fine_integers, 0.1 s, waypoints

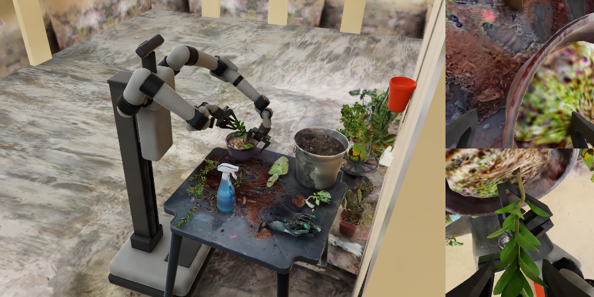R 289 261 207, 75 26 -61, -7 94 32, 42. L 384 276 81, -38 -32 -87, -93 12 36, 81. Camera 807 -1468 1299, -26 78 -56, 95 32 0
28936,26116,20702,916,22593,4132,4208,38380,27611,8088,18040,-19071,-393,8095

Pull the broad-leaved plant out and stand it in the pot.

30282,26581,19859,982,22469,4159,4334,37784,28044,7174,18185,-19039,-675,8008
